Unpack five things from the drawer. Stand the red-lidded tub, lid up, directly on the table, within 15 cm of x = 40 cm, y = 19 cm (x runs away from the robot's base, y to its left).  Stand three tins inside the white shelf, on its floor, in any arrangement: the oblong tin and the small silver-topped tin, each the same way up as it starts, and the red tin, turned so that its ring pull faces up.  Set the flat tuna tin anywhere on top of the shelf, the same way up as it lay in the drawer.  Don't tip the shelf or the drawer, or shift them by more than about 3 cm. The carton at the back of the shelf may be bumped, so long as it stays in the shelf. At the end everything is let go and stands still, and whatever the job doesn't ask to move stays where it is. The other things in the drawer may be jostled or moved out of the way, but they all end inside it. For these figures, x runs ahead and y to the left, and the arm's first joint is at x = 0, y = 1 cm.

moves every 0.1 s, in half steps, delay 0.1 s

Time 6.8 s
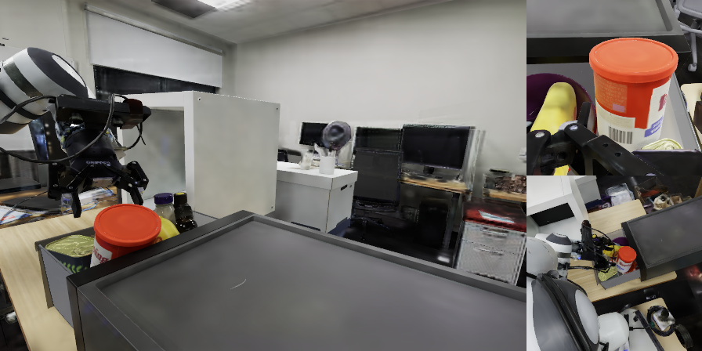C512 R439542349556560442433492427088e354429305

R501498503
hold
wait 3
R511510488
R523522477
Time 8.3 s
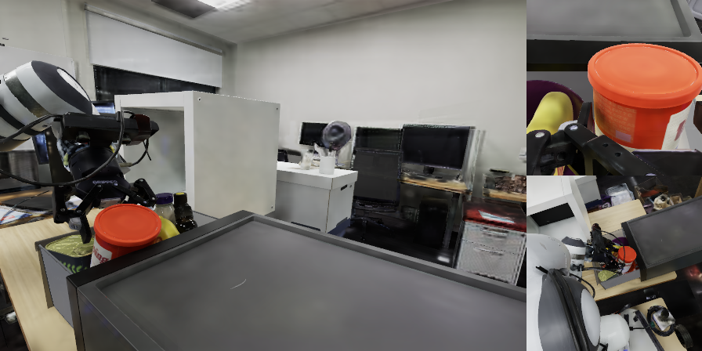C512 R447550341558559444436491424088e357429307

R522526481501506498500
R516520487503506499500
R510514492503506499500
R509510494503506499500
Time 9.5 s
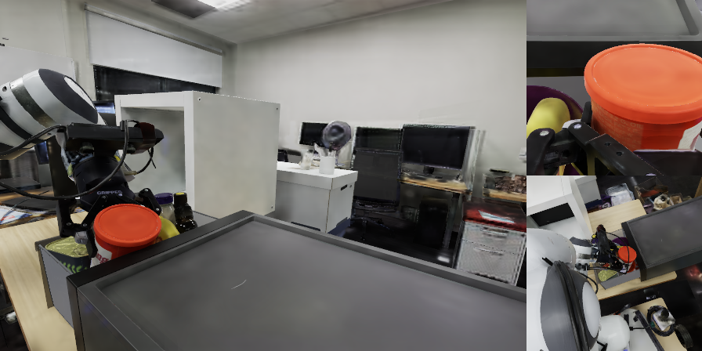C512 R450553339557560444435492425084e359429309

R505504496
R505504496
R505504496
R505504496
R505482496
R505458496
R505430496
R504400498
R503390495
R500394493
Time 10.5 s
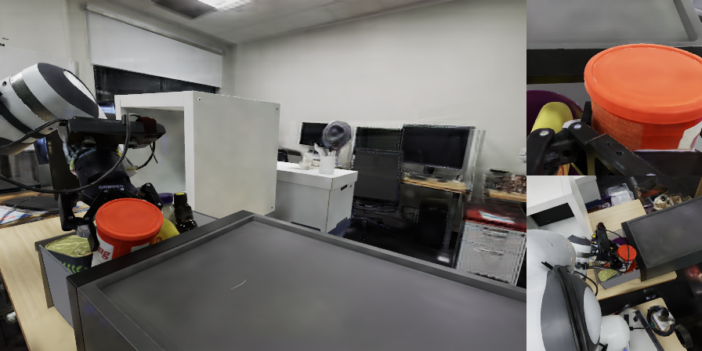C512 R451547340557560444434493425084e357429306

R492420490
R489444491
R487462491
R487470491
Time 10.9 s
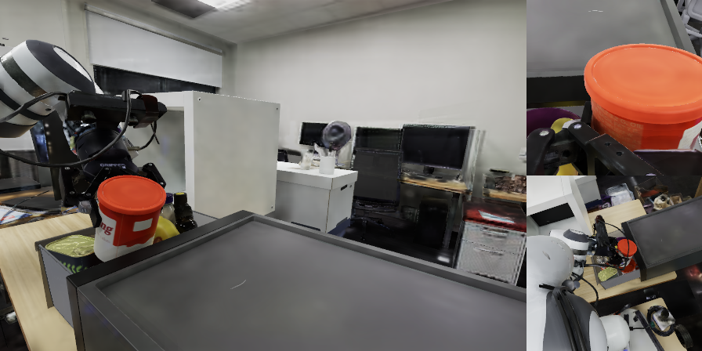C512 R452540340558560445434494425084e353429302

R487472491
R487472491
R489472495
R491478499
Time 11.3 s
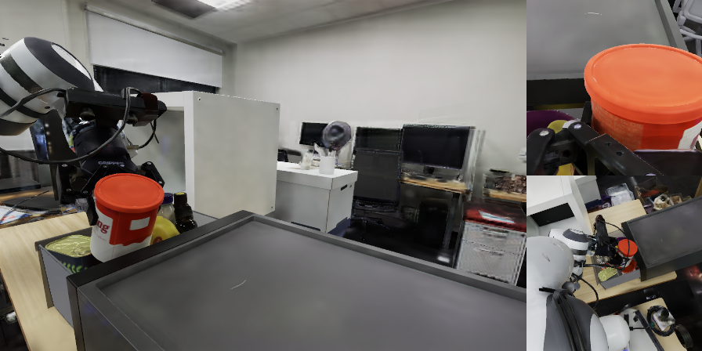C512 R451539338556560443433492426084e352429300

R491486503
R492494504
R495502504
R497506501
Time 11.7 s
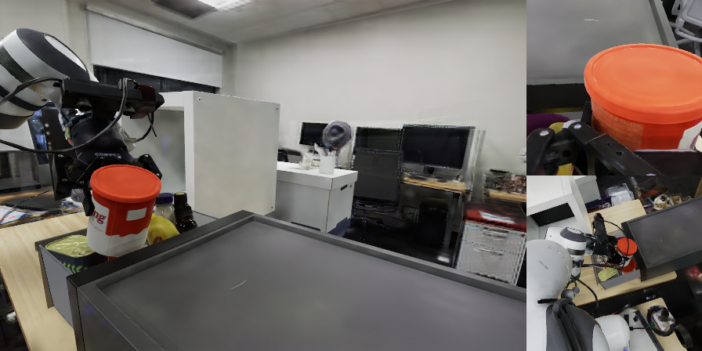C512 R450536339557560444434492425084e350430298

R500506500
R501504498
hold
hold
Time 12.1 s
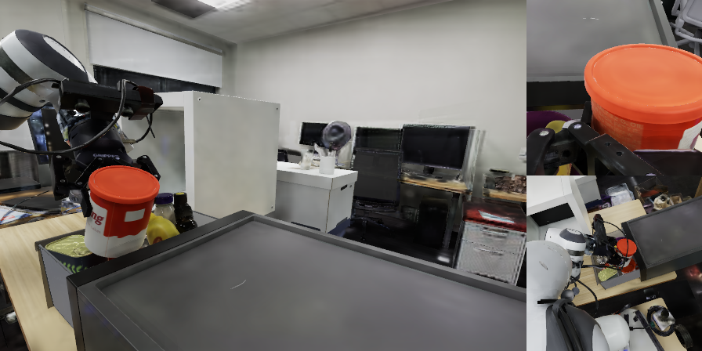C512 R450537339557560443434492425084e350430298

hold
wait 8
R487496513495500497490
R471490526493498493490
R436474553487496484490
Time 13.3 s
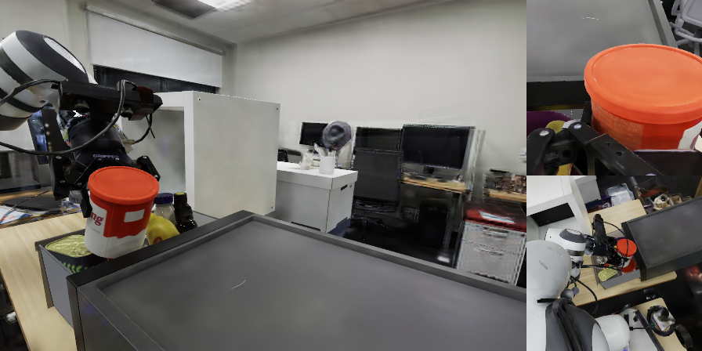C512 R449537339557559443434492425084e350430299

R403464577481494478490
R375456597476492472490
R362452610474492471490
R357464614477490470490
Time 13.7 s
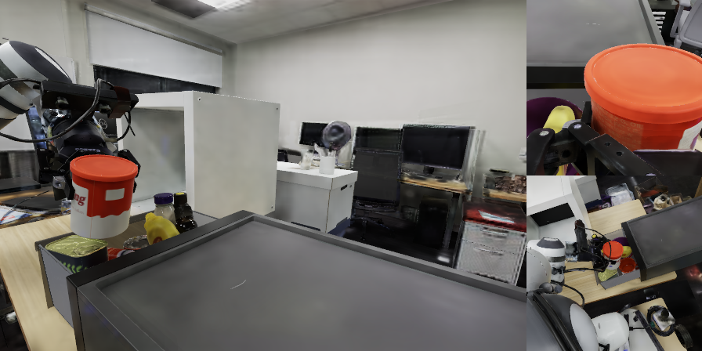C512 R433531351567544440436493423084e350430304

R356478615480490472490
R357508614485490476490
R359532610490490479490
R362558605495490482490
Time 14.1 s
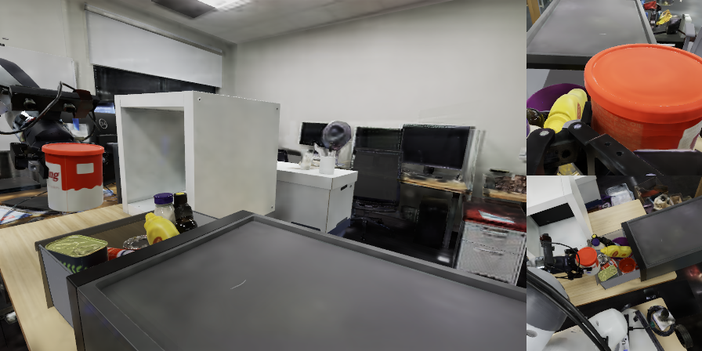C512 R411529367578530445443497418084e351430317

R365576602498490484490
R370596591498492489490
R373612581498496492490
R387626561496502495490
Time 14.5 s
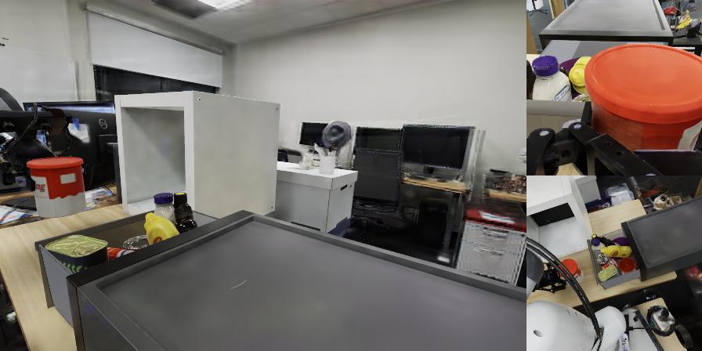C512 R392541382584527453451502413084e354435337

R398632548492506497490
R417622534489510498490
R433608525489510498490
R454580515492510497490
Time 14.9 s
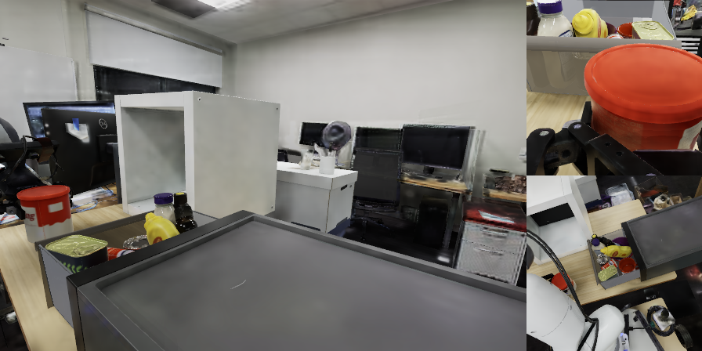C512 R378561388584527453451500413084e356446357

R472558510493508496490
R488536504494508494490
R496524502494506494490
R499516502496504495490
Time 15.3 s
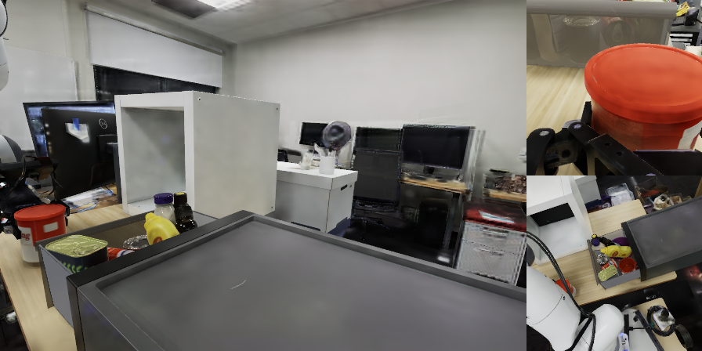C512 R375570389583527450449499414084e356455367

R500514500496502495490
R500506500496500495490
hold
hold
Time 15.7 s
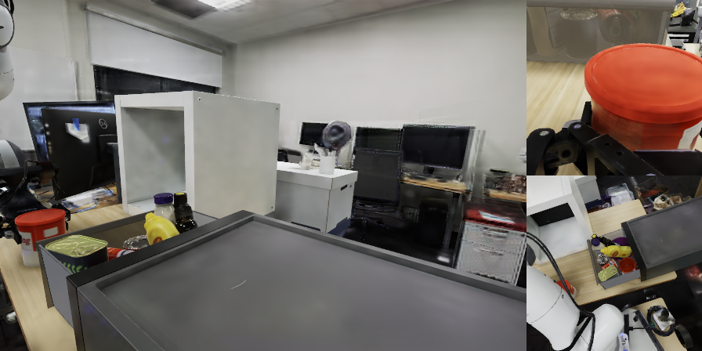C512 R375572389582526449448499415084e356457369

hold
hold
hold
hold
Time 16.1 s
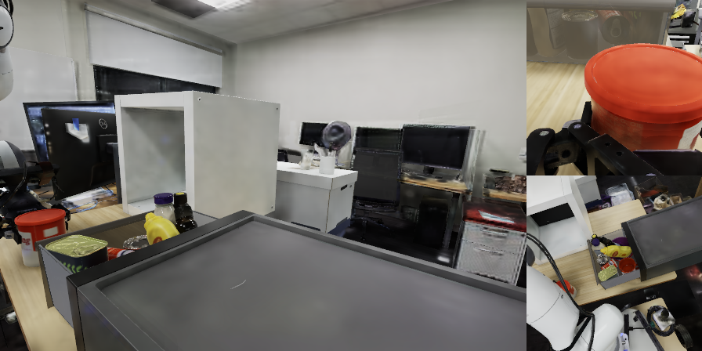C512 R375572389583525449448499415084e356457369

hold
hold
hold
hold
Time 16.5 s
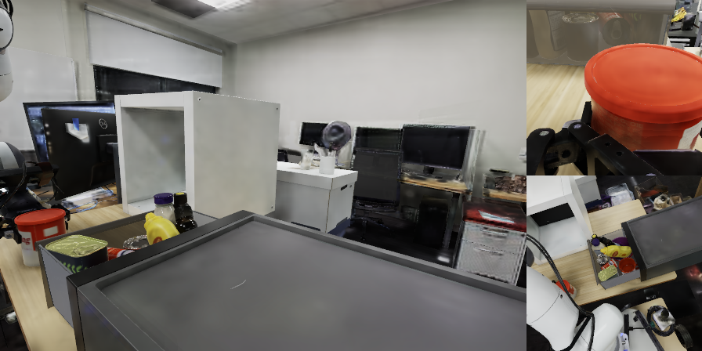C512 R375572389583523449448499415084e355458370

hold
hold
hold
R501500498500500500514
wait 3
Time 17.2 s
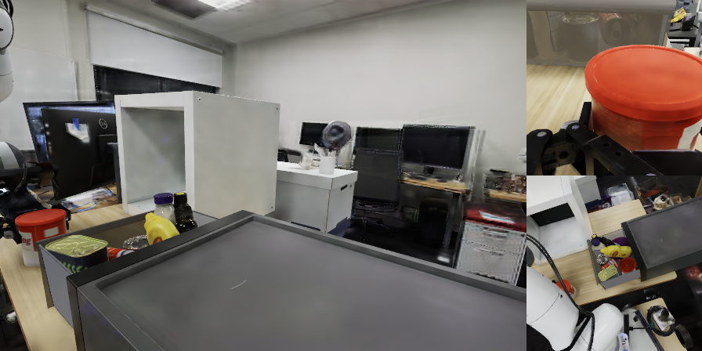C512 R375572389583523449448499415088e355458370

R483490511
R468482519
R447468532501500503500
R431458538501502506500
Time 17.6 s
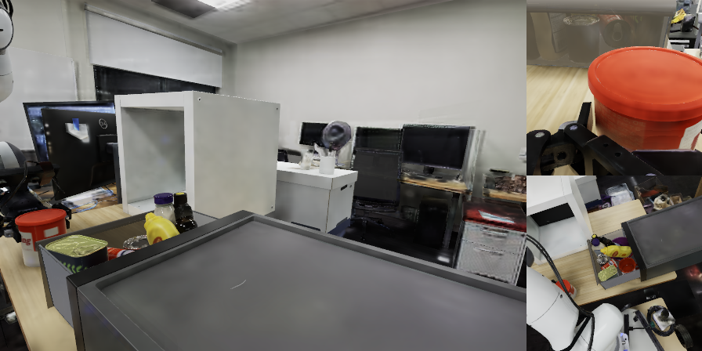C512 R374570391583523450448499414088e355457369

R433434532505508525500
R446414524507514543500
R484396506513522567478
R518384491519528583478
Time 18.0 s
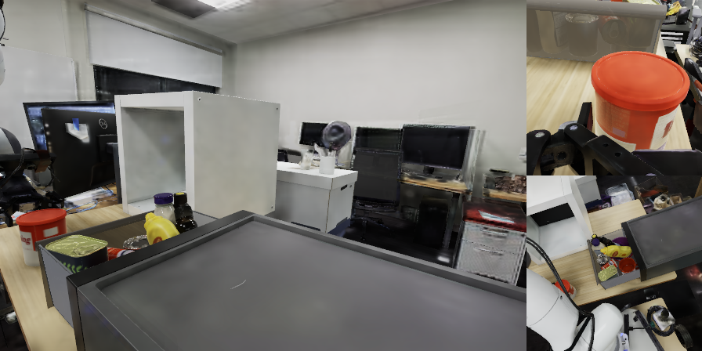C512 R365562396577534446445491417086e355451362

R575406463528532591480
R617428436534532590489
R647454413537534589500
R656470400538536588500
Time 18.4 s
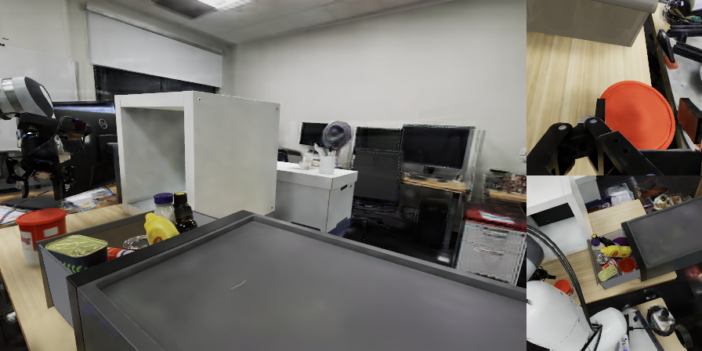C512 R378549393540568439439470427066e359436339

R654478399540534587500
R645482405543532587500
R635490405554524582500
R629496408560518576500
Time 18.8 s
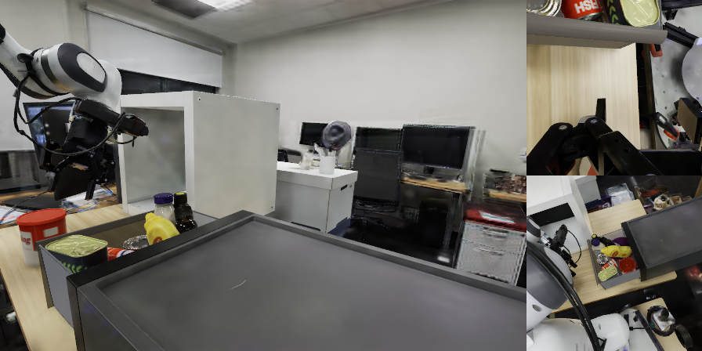C512 R400545379499584446442455432065e359430320

R618504403570508564500
R610508400579502555500
R592512405582496540500
R578512412579494529500
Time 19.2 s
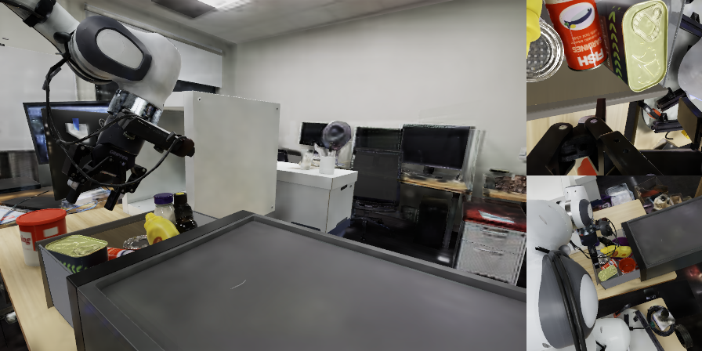C512 R421545362463589474455458421065e363429313

R558512431571492516500
R546512446564492509500
R531510468550494504500
R523510479538496501500
